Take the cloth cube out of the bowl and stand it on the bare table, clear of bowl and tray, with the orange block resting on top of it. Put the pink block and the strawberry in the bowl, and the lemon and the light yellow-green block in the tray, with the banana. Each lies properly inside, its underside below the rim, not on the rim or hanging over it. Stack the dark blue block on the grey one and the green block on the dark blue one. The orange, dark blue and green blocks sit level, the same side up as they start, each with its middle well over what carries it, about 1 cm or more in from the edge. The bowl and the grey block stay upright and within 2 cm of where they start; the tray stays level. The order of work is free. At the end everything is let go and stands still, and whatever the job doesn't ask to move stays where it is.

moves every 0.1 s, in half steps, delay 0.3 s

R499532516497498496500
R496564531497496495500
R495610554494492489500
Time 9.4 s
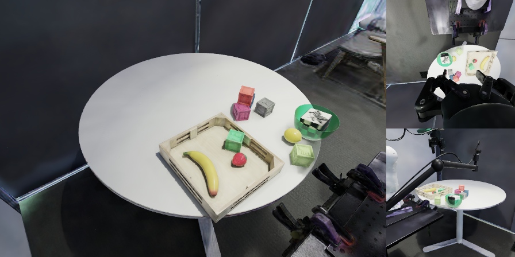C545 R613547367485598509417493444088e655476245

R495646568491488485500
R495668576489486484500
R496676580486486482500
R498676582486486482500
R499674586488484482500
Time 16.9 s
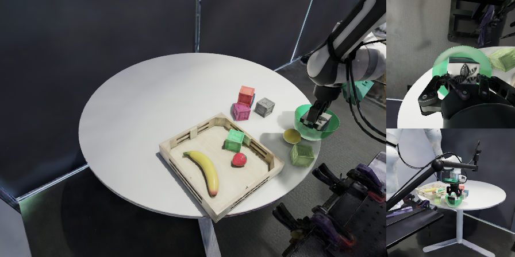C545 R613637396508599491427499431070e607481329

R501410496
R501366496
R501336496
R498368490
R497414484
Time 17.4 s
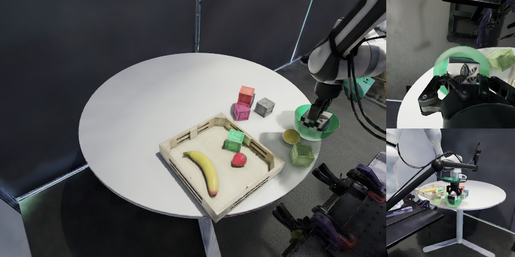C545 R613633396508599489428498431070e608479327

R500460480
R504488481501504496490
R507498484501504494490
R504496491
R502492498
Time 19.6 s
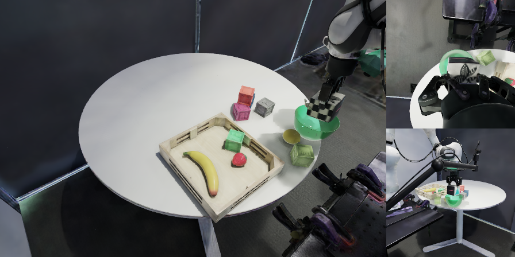C545 R613614395508599490427499432070e616470314

R493492577497490505490
R489498580495490505490
R486498593495488505490
R488504572495490505490
R487512576495490505490
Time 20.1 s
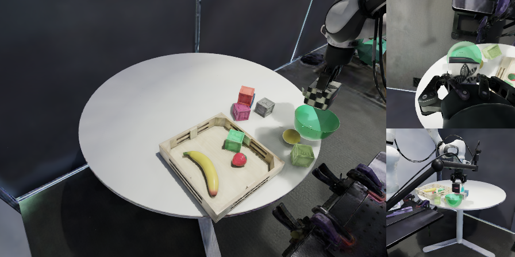C545 R612610406507600495430502429070e615471316

R484518583493488505490
R482518595495486507490
R482532602495486507490
R482546602495486507490
R481558600495486507490
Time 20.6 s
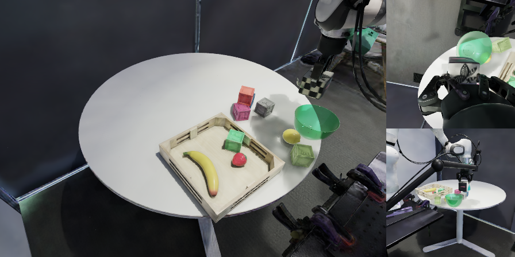C545 R611608421506600498434502425070e612476324

R482552575493488507490
R482568563493488507490
R480580555493486507490
R480594553496486509490
R482600542498486509490
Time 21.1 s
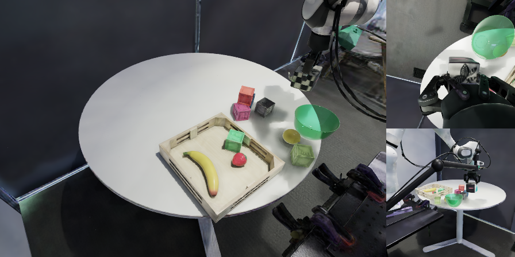C545 R611613437505600500439503421070e610485335

R484598534498488509490
R484590524500490508490
R485576517500492508490
R485562515500492508490
R484544511500494508490
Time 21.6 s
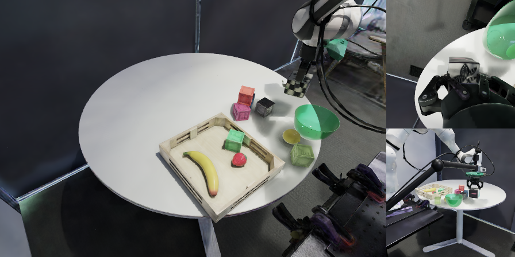C545 R610626443503600499444501417070e609495344

R485538509500496508490
R487534505497496507490
R486536503497496507490
R486538501497498507490
R488540500497498507490
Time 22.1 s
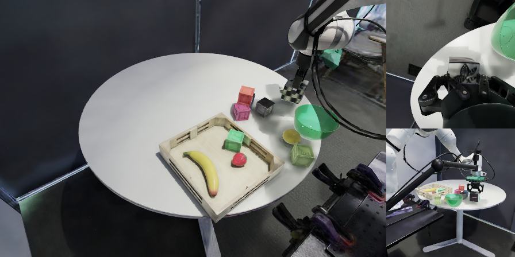C545 R610634445503600500446502416070e609500347

R488542500497498507490
R488536502499498506490
R486530503499498506490
R486524503499498506490
R486522503497498507490
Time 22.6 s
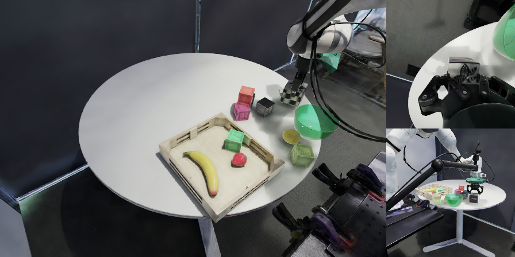C545 R610637444503600500446501416070e609501348

R486520503497498507490
R488520502497498507490
R490518502497498507490
R494514501
R498508500
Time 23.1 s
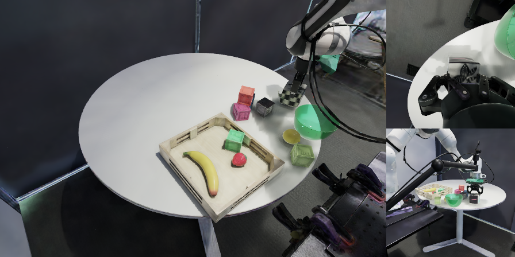C545 R609638444502600500446501416070e609502349

hold
hold
R499498496
R499498494
R499498494
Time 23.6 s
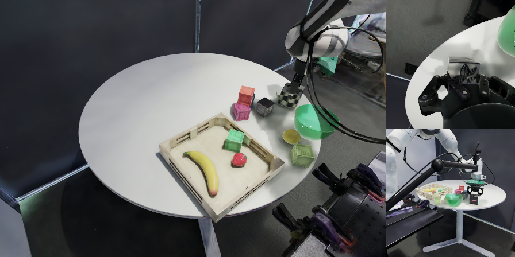C545 R608641445499600500447499415070e609504350

R499500496
R499498496
hold
hold
R500500498500500500519
R500500498500500500519
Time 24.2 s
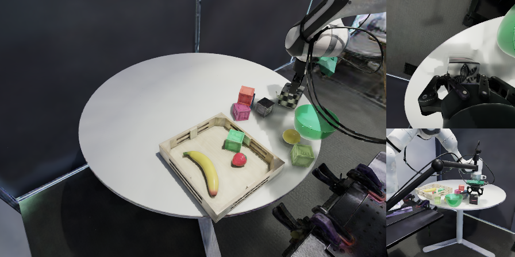C545 R608641445499600499447499415070e609504350

R500466498500500500519
R500430500500500500512
R489380496502498500500
R482342491502496498500
R444342476501492496500
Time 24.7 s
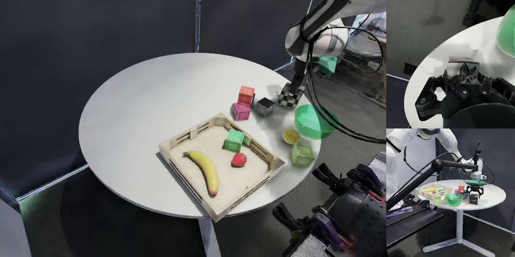C545 R608640445499600499447498415086e609503350

R410362459501492496500
R376408443501494494486
R361446436501494494486
R355482437500494492488
R358502441500494492500
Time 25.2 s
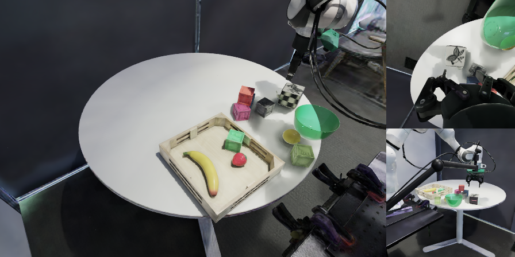C545 R597616445497600499451498413087e608493342

R365520449501494494500
R371532457501494494500
R405546472503496493500
R433556491505498493500
R469544508507502495500
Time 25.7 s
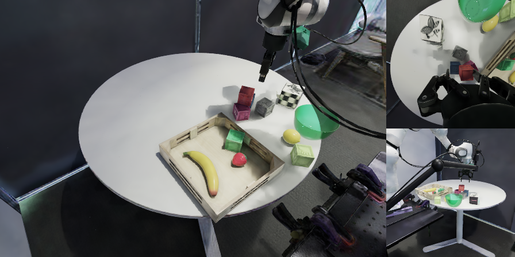C545 R566613434497600498458497410073e599490336

R492528520507502495500
R505512524507504496500
R505502525507504496500
R507500523507504496500
R506500519507504496500
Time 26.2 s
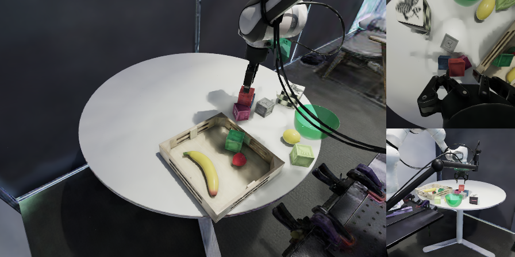C545 R554621428498600496460495408073e594494336

R505502515505502497500
R502504510
R501504506
R501502504
hold
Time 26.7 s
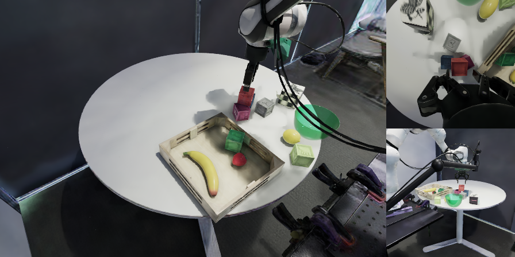C545 R554620431499600498459498409073e594494336

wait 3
R500526500500498500500
R498552500500494500500
R500564498
R501566494
R499544494
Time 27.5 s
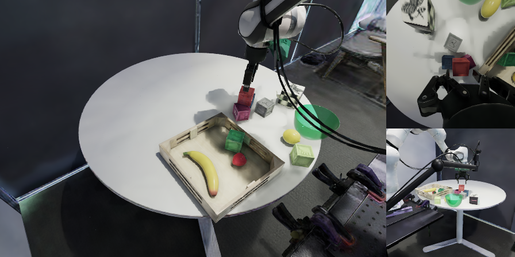C545 R554622432500600499459499409073e594495337

R497522496
R496504499
R494494499
R496494499
R497496496
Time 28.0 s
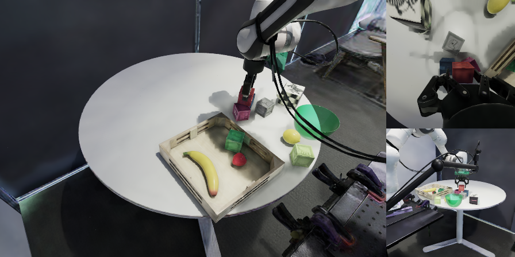C545 R555631431501600499459500409073e592499340

R499498496
R499498496
R499498496
R499498496
R499496496
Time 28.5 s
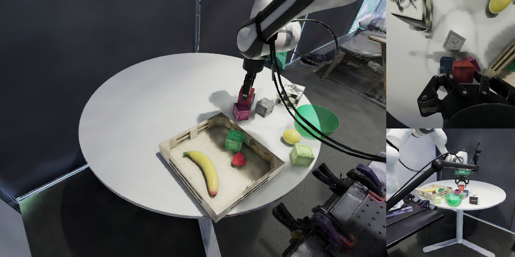C545 R555631431500600499461500408073e592500340

R499496496
R499496496
R499496496
R499498496
R501498496
R501500496
R501500496
R501500496500500498460
R501500496500500498460
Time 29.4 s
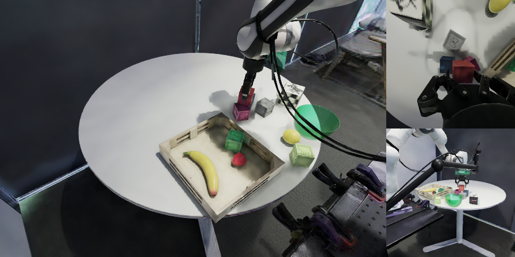C545 R554631431500600499461499408073e592499340

R501500496500500498460
R501500496500500498460
R503474493500500498460
R505452493500500498460
R505428493500500498460
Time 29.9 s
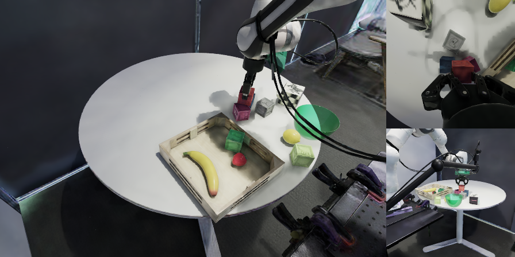C545 R554631431499600499461499408049e593499340

R507412495500500498460
R509432496
R512458498
R514484499
R515500501
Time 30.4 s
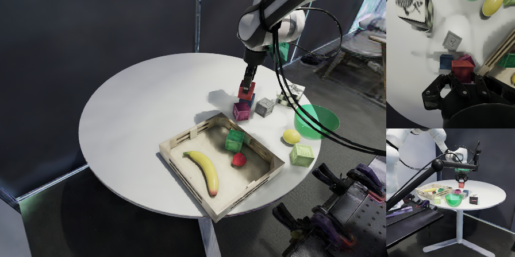C545 R553624431498600499461498408048e594495337

R513506504501500494490
R513504505501500494490
R509502506
R505500505
R501500504
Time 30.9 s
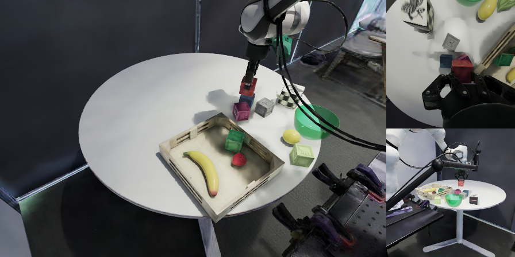C545 R554618429498600498461498408048e595492335

R497500505
R497502505
R497502505
R497500505
R499500504
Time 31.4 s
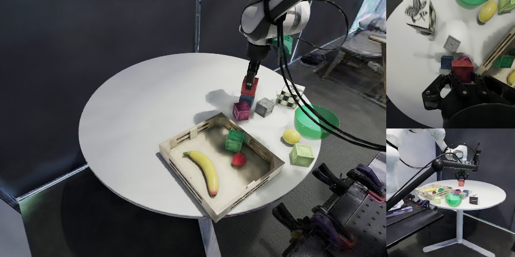C545 R555618430500600499462499408048e595492335

R499502504
R499502504
R499504504
R498504502
hold
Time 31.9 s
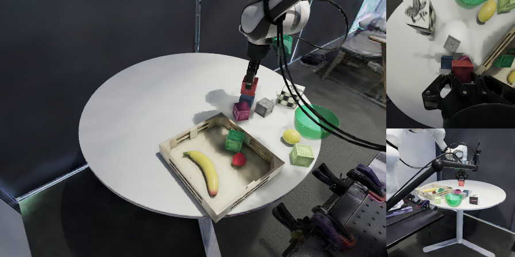C545 R555618430500600499461499408048e595492335

hold
hold
hold
hold
R528494509500502502490
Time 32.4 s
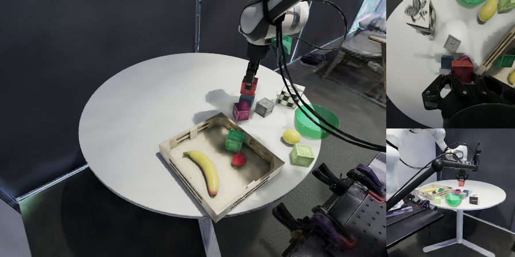C545 R555618430500600499461499408048e595493335

R558490515500506500490
R575486520500508502490
R589482519500508502490
R593480514500506502490
R585478507498504502490
R584476503499504504490
R586474501
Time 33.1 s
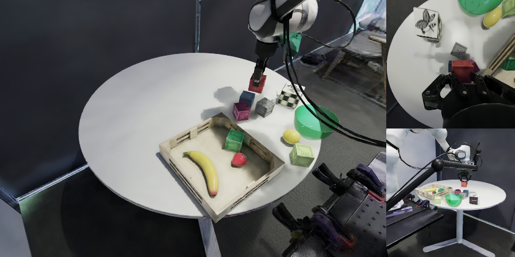C545 R565618435501600500456500410048e598492337

R581476498499502504490
R583476498499504504490
R585478497497504507490
R579480496497504507490
R580484500497504507490
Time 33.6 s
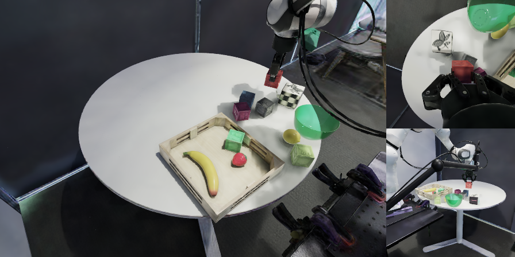C545 R582616441502600500451501413048e603491339

R578486505499504506490
R571488508500504508490
R544490504500502508490
R529506500500500508490
R516518499500500508490
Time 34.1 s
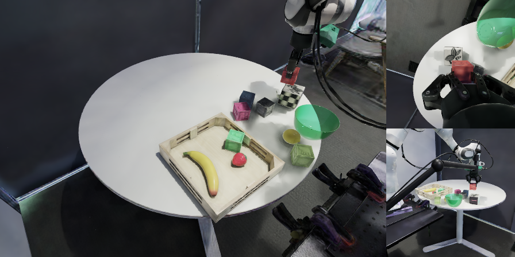C545 R600615444503600500447501415048e608491340

R510528500500500508490
R511532502499498506490
R509528504501498506490
R503524505503498505490
R497522507504496507490
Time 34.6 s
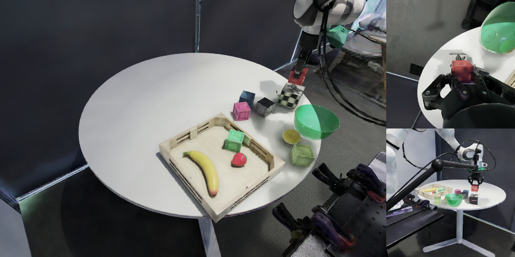C545 R607616445502600498444500417048e611491342

R493520505505496507490
R493522505505496507490
R493522504505496507490
R492520502504496507490
R490514502504498507490
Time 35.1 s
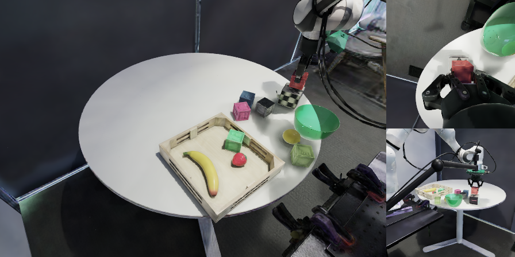C545 R609620444503600497444499417048e611493343

R491510504505498507490
R489506506506498509490
R489504504506498509490
R491504504505496507490
R491504504504496507490
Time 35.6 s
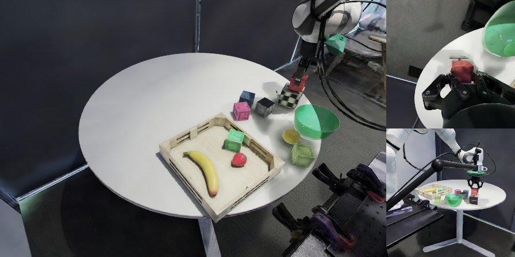C545 R609623444503600497444499417048e611494344

R494504499503498505490
R495502497
hold
R499498496
R499496496
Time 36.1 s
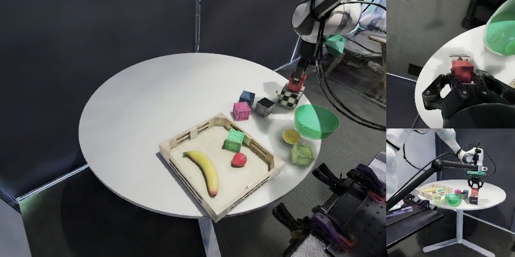C545 R608623445501600499444499417048e611495344

R500496498
R500496498
R500496498
R500496498
R500496498
R500496498500500500534
R500498498500500500534
R499462496500500500534
R499426496500500500526
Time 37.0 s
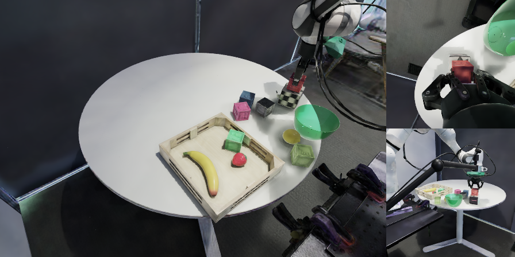C545 R608624445500600499445499417048e611494344

R468412482498488500517
R436410464496476499507
R395452444495460497500
R366494431497450495500
R354532423496446493500
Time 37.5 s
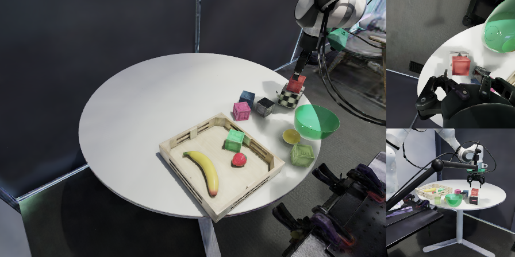C545 R605615446498600501447500415082e611491342

R357554427498444492500
R363564438501444494492
R369568447501444494492
R377578457503446493494
R380588463503446493500
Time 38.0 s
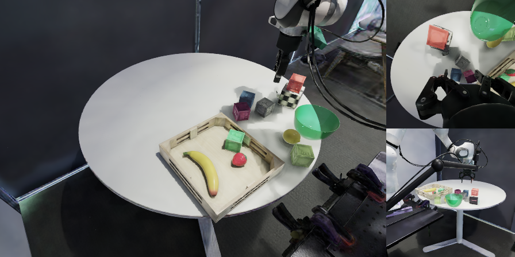C545 R577614433497600499475498403081e606487335

R408590478503454493500
R433588491503462493500
R465564511503476495500
R489544525503488495500
R502526530503494495500
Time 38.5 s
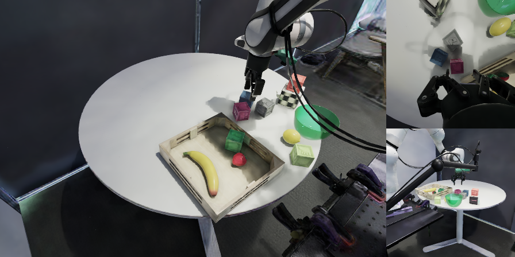C545 R553625420498600498508498400074e598490335

R504516528503496495500
R505514525503498495500
R505516524
R506518519
R505516515
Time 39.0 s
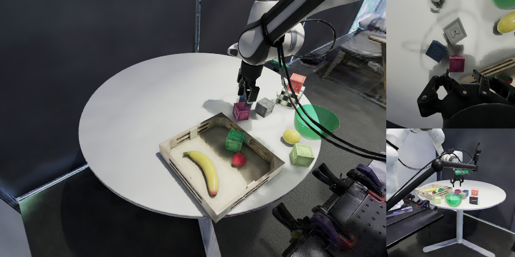C545 R549630420498600498515499401074e596494337

R504510509
R501504504
hold
R499494496
R499494494
